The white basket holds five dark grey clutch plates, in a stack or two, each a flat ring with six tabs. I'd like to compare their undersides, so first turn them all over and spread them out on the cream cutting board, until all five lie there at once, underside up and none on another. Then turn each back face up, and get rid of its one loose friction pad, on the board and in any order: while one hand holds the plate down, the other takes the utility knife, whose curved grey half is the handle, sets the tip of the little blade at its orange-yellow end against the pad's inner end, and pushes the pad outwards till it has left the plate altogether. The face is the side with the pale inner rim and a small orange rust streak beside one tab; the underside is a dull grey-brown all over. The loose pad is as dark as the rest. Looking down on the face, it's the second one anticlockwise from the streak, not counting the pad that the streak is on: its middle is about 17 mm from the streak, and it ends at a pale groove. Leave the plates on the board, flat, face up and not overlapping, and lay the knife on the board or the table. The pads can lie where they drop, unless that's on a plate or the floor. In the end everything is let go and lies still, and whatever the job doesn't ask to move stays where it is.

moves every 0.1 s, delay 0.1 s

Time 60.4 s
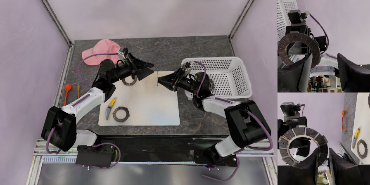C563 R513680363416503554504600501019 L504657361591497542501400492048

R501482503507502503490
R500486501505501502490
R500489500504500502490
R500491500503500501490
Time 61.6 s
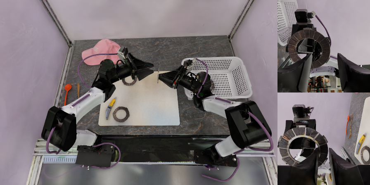C563 R513675364418497556501600508019 L504657362591498542501400492048

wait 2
R500502499
R500502500
R500502500
R500503500 L503499500
R500503500 L506498500501499499500
R500502500 L511497500
R500502500 L515496500
R500502500 L517496500
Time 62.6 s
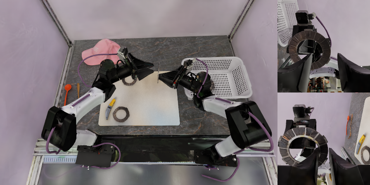C563 R513675364418497556501600507019 L504657362590498543501400493048

L517496501502499499500
L514500503
L512501503
L509500504
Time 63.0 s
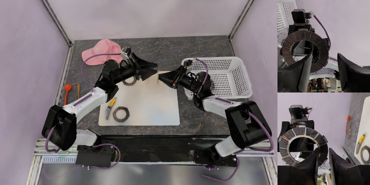C563 R513676364418497556501600507019 L508657361590498543501400492048

L507498503
L506497502
L505498502
L505498501
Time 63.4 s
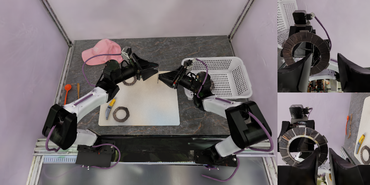C563 R513676364418497556502600507019 L509657361590498544501400492048

L505498501
L505497501
L503497501
L501497501
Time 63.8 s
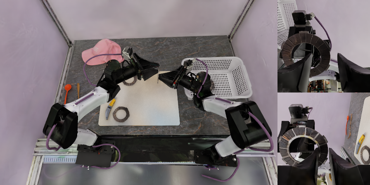C563 R513676364418497556502600507019 L510657362590497544501400492048

hold
hold
hold
hold
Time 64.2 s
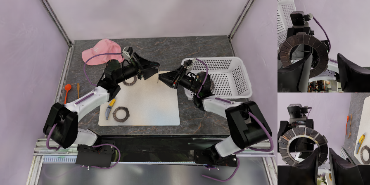C563 R513676364418497556502600507019 L510656362590496544500400490048

hold
L500501500499500501460
L500501500500500501460
L500501500499500501465
L500500500500500500481
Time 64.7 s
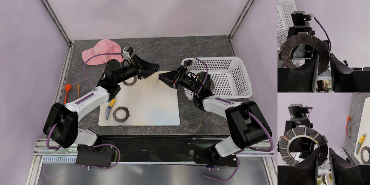C563 R513675364418497557501600508019 L510656362590497544501400491020

L500500500500500500481
L500500499500500500481
R500502500499500500521
R500502500499500500521
R500502500499500500519
